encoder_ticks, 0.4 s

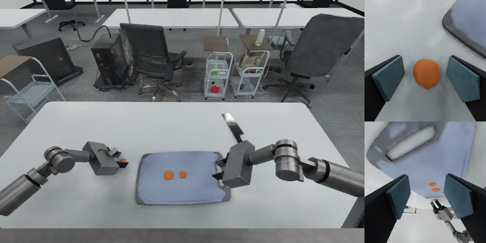R joints 138 -71 19 99 49 -65 3, 400 -143 97, 20 49 -85, -93 37 0, 49. L joints -101 -71 125 -95 -33 57 19, 493 286 24, 40 -47 -79, -76 -65 -1, 61. Torso joints 18. Base. Camera 71 0 728, 69 0 -73, 0 -100 0
3614,1241,2259,3179,2607,1304,2085,49,898,1237,3466,972,1677,2691,2261,61,18,0,0,2048

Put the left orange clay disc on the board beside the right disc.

3614,1241,2259,3179,2607,1304,2085,48,898,1235,3467,984,1669,2682,2274,53,18,0,0,2048
